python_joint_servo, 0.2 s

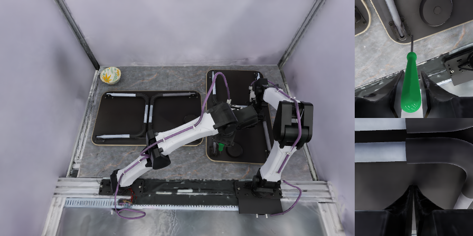R joints -4 113 75 -48 0 1, 338 -328 23, 8 1 -100, -7 -100 -1, 0. L joints -71 136 152 -91 -11 -48, 161 -137 188, 25 -17 -95, -37 -93 7, 22. Camera -134 17 944, 47 4 -88, 2 -100 -3
right.servo_j([-0.076, 1.972, 1.312, -0.839, 0.000, 0.009])
right.gripper.move(0.000)
left.servo_j([-1.236, 2.382, 2.646, -1.582, -0.188, -0.840])
left.gripper.move(0.022)

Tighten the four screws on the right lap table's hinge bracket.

right.servo_j([-0.074, 2.008, 1.280, -0.779, 0.003, 0.009])
left.servo_j([-1.237, 2.388, 2.638, -1.580, -0.189, -0.840])
left.gripper.move(0.000)
